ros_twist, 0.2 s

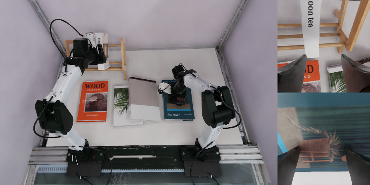R 319 -221 50, 3 19 -98, 100 -5 2, 81. L 480 231 243, 80 -16 -58, -7 -98 17, 60. Camera -139 -19 965, 48 3 -88, 0 -100 -4

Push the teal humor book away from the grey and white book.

right_twist: {linear: {x: 0.004, y: 0.013, z: 0.092}, angular: {x: 0.05, y: -0.05, z: -0.05}}
right_gripper: {position: 0.081}
left_twist: {linear: {x: -0.226, y: -0.085, z: -0.019}, angular: {x: -0.84, y: 0.40, z: -0.25}}
left_gripper: {position: 0.060}
